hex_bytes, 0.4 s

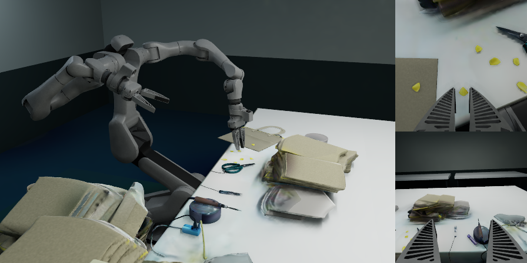R -152 423 1473, 87 38 -31, -35 3 -94, 119. L 231 780 1896, 13 99 -11, -67 0 -74, 31. Camera 808, 0 34 94, 100 0 0

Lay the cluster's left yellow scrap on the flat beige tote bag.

80080080080080080001F7F082C8608008007FEBA5
